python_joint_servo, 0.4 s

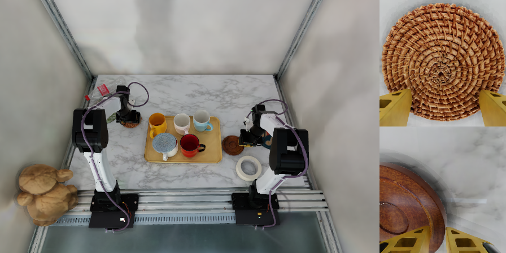R joints -3 94 54 -50 -11 -1, 265 -290 25, 1 19 -98, -6 -98 -19, 14. L joints -1 115 78 -41 -1 1, 413 291 17, 21 0 -98, -4 -100 -1, 60. Camera -189 -13 951, 52 -1 -85, -1 -100 0
right.servo_j([-0.047, 1.637, 0.941, -0.874, -0.189, -0.015])
right.gripper.move(0.014)
left.servo_j([-0.021, 2.003, 1.358, -0.708, -0.019, 0.014])
left.gripper.move(0.060)

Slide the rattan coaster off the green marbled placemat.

right.servo_j([-0.057, 1.611, 0.989, -0.959, -0.179, -0.015])
right.gripper.move(0.007)
left.servo_j([-0.021, 2.014, 1.359, -0.709, -0.018, 0.014])
left.gripper.move(0.059)
